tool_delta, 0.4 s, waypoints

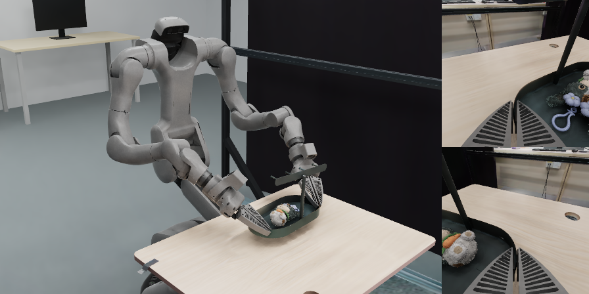R 144 789 1390, 77 57 -30, -36 0 -93, 5. L 340 787 1576, 21 58 -79, -96 -1 -26, 5. Base. Camera 849, 0 34 94, 100 0 0

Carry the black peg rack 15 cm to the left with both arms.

R514451521500500500495 L485450480500500500495 B500500500
